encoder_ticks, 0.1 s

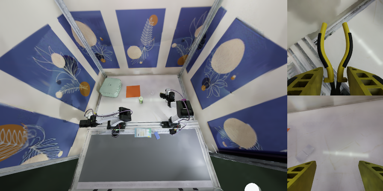R joints 1 87 22 39 -13 6, 376 -266 61, 86 23 -45, 16 -97 -18, 68. L joints 100 42 34 -59 28 43, 52 480 112, 40 43 -81, 77 -64 5, 35. Camera -166 -16 942, 51 1 -86, -2 -100 -2
2055,3042,2293,2490,1897,2116,68,3181,2529,2438,1380,2367,2538,35

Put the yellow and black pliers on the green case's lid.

2060,3026,2280,2489,1934,2130,68,2991,2517,2495,1423,2303,2386,0
